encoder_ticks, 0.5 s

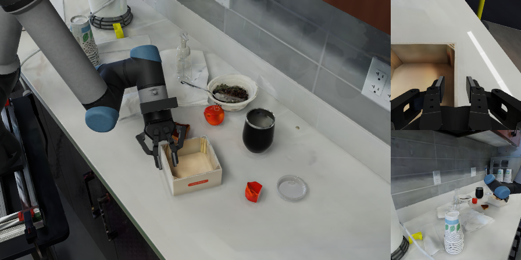R joints -207 -64 132 -175 -132 65, 416 -247 56, -10 -70 -71, -99 15 0, 32. Camera 157 -977 925, 30 65 -70, 91 -42 0
-307,1317,3552,52,545,2785,32

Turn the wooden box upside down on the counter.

-307,1317,3552,53,545,2785,0
